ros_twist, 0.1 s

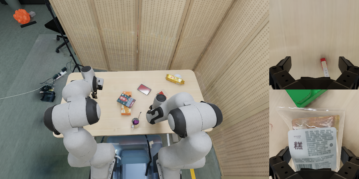R 365 -164 35, 0 0 -100, -80 -60 0, 85. L 508 352 153, 0 0 -100, -100 -1 0, 85. Camera -91 18 1186, 53 0 -85, 2 -100 1

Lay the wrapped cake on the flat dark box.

right_twist: {linear: {x: -0.001, y: 0.004, z: 0.001}, angular: {x: 0.04, y: 0.01, z: -0.01}}
right_gripper: {position: 0.080}
left_twist: {linear: {x: 0.000, y: 0.000, z: 0.000}, angular: {x: 0.00, y: 0.00, z: 0.00}}
left_gripper: {position: 0.085}
